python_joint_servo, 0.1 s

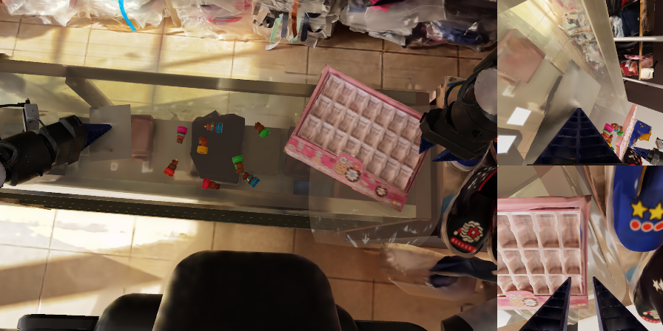R joints -66 -84 51 -86 -100 94 -42, 352 -385 68, -7 5 -100, -48 -88 -1, 30. L joints 3 76 -4 -103 112 40 53, 407 301 13, 56 -53 -64, 47 -43 77, 0. Camera 155 -24 875, 20 1 -98, 3 -100 0
right.servo_j([-1.143, -1.464, 0.894, -1.496, -1.745, 1.644, -0.725])
right.gripper.move(0.030)
left.servo_j([0.055, 1.320, -0.064, -1.804, 1.961, 0.694, 0.931])
left.gripper.move(0.000)

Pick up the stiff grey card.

right.gripper.move(0.029)
left.servo_j([0.082, 1.323, -0.053, -1.821, 1.961, 0.686, 0.933])
